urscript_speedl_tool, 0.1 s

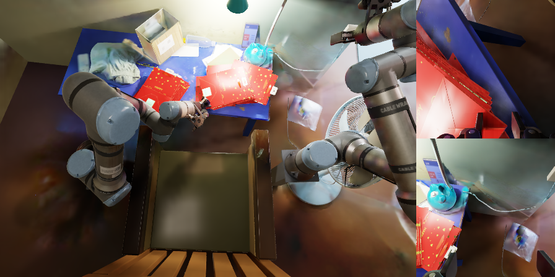R 492 676 591, -3 87 49, 100 0 5, 88. L -5 1070 515, 52 76 40, -55 65 -52, 35. Camera 1108, 0 95 31, 100 0 0

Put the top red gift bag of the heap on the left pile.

speedl(in_tool([0.000, 0.000, 0.000, 0.00, 0.00, 0.00]), a=5) # right
rq_move(0) # right
speedl(in_tool([0.000, -0.001, -0.007, 0.05, -0.01, 0.00]), a=5) # left
rq_move(255) # left
